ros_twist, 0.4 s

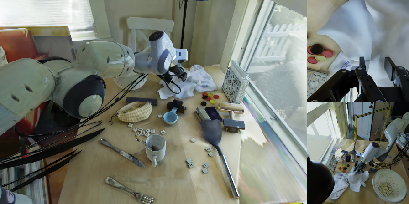R 872 283 104, 52 5 -85, -9 100 0, 37. Camera 322 -356 694, 36 64 -68, 86 -51 -2

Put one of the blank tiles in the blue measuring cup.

twist: {linear: {x: -0.069, y: -0.022, z: 0.108}, angular: {x: 0.00, y: 0.20, z: -0.04}}
gripper: {position: 0.037}
